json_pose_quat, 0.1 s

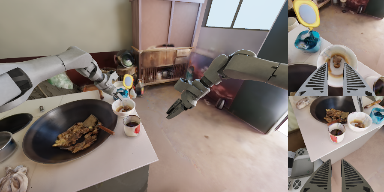R 530 -120 187, 8 52 -85, 99 -15 0, 30. L 732 195 152, 44 -29 -85, -56 -83 -1, 48. Base. Camera 46 23 621, 84 0 -55, 0 -100 2
{"right": {"position": [0.530, -0.120, 0.187], "rotation": [0.180, -0.730, -0.625, -0.210], "gripper": 0.030}, "left": {"position": [0.732, 0.195, 0.152], "rotation": [0.078, 0.919, -0.284, 0.264], "gripper": 0.048}, "base": [0.000, 0.000, 0.000]}

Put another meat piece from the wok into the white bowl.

{"right": {"rotation": [0.180, -0.730, -0.625, -0.209], "gripper": 0.032}, "left": {"position": [0.731, 0.196, 0.156], "rotation": [0.078, 0.918, -0.284, 0.265], "gripper": 0.049}}
